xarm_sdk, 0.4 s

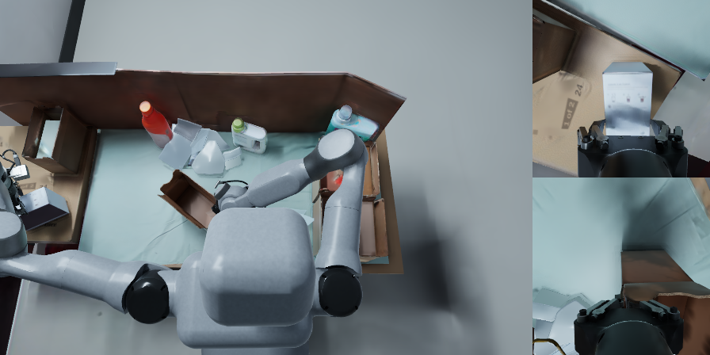R 325 128 131, 24 29 -93, -78 63 0, 3. L 308 818 186, -10 20 -97, -90 -43 1, 74. Camera -4 -40 1395, 32 -1 -95, -1 -100 1
right.set_servo_cartesian([325.4, 127.5, 131.0, -179.7, 22.0, -128.9])
right.set_gripper_position(30)
left.set_servo_cartesian([308.1, 817.6, 185.8, 179.5, 12.9, -64.8])
left.set_gripper_position(716)

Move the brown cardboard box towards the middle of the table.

right.set_servo_cartesian([326.7, 127.7, 129.8, -180.0, 21.9, -129.7])
right.set_gripper_position(160)
left.set_servo_cartesian([311.5, 817.9, 172.1, 179.8, 12.9, -64.8])
left.set_gripper_position(373)
